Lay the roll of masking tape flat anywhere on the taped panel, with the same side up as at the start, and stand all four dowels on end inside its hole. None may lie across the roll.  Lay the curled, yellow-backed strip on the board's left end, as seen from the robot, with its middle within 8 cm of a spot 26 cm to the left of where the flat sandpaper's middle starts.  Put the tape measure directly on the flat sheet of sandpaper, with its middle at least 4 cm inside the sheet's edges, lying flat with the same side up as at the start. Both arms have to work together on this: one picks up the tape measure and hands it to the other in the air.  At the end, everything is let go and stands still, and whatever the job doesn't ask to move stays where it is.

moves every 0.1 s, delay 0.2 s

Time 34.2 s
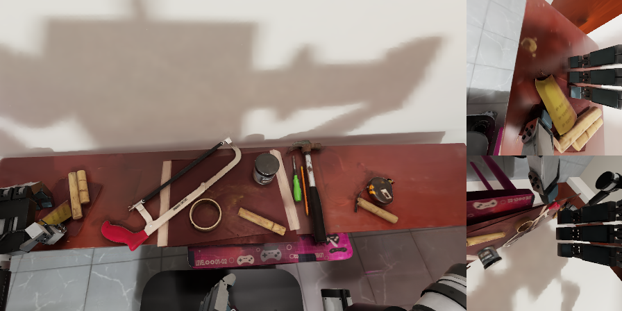C561 R500658250469545584545585471028e577603241 L385683297501600503421499562065e432610196 E500554

L499504498
L500504499
L500504499
L499504499
L499504499
L500504499
L499504499
L499504499
L500504499
L500504499499500500479
L499504499499500500479
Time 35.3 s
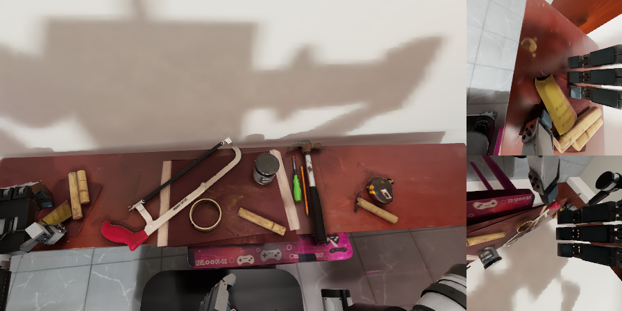C561 R500658250469545584544585471028e577603241 L385683297501600503421499562065e432610196 E500554

L498506496498500500506
hold
hold
hold
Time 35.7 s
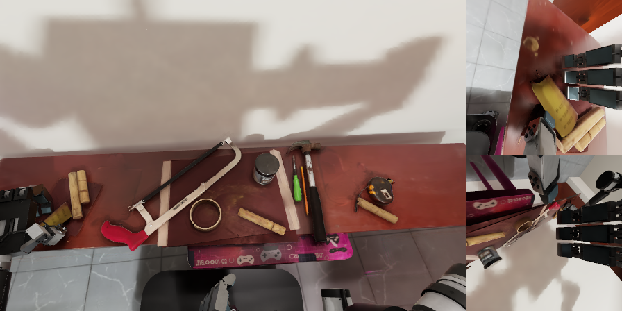C561 R500658250469545584545585471028e577603241 L385684296502600502421500562043e432610196 E500554

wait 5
L500494500e502498497
L500479500e507495489
L500467499e510492484
L499472498e508493487
